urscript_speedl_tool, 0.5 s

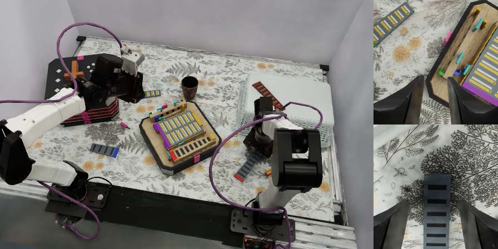R 267 967 557, 22 94 27, 77 0 -63, 52. L -153 787 679, 48 57 67, 85 -10 -52, 24. Camera 988, 1 82 57, 100 -1 0

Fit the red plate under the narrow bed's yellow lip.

speedl(in_tool([0.000, 0.000, 0.000, 0.00, 0.00, 0.00]), a=5) # right
rq_move(106) # right
speedl(in_tool([0.000, 0.000, 0.000, 0.00, 0.00, 0.00]), a=5) # left
rq_move(189) # left
